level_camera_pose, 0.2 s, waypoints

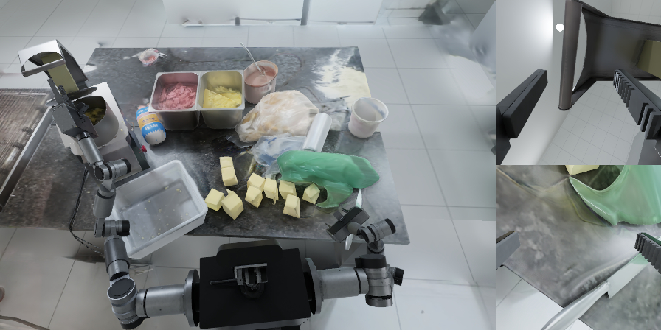R 358 1197 500, -6 83 56, 77 -31 55, 92. L -615 587 694, -46 -48 75, -14 87 48, 52. Camera 1313, -2 83 55, 100 3 0
R590799375494583556577469555092 L346647424454452575486587548052

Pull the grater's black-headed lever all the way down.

L344642423458446573476584549052
